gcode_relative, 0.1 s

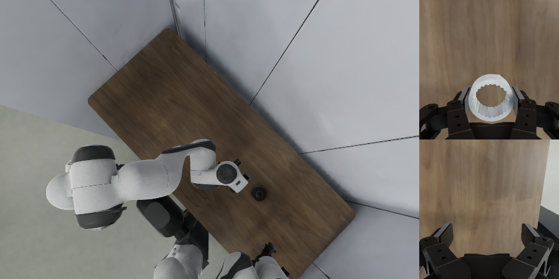R 275 -419 142, 0 0 -100, -100 -4 0, 80. L 436 -79 92, 9 -6 -99, -100 0 -9, 47. Camera 384 -1 1290, 7 7 -99, 72 -70 0

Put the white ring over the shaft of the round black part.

T1 G91 G1 X0.0 Y0.0 Z0.0 A0.0 B0.0 C0.0 S79.5
T2 G91 G1 X0.9 Y-8.3 Z0.9 A-0.3 B-0.4 C0.0 S6.8
